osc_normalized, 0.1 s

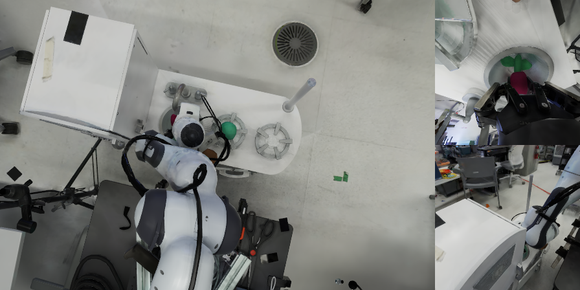R 573 180 -2, 16 26 -95, -78 62 4, 45. Camera 434 -4 1351, 8 2 -100, 28 -96 0

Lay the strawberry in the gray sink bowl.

[0.000, 0.003, -0.017, 0.000, 0.000, 0.000, 0.87]
